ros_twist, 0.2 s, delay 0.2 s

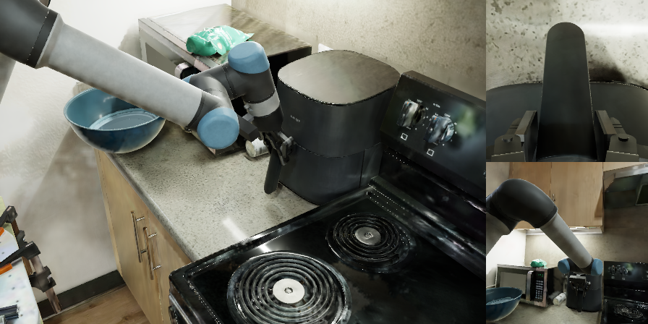R 729 -102 135, 33 3 -94, -7 100 0, 37. Camera 123 -902 787, 44 70 -56, 85 -53 0

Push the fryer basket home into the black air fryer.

twist: {linear: {x: 0.006, y: 0.002, z: 0.001}, angular: {x: 0.00, y: 0.00, z: 0.00}}
gripper: {position: 0.060}
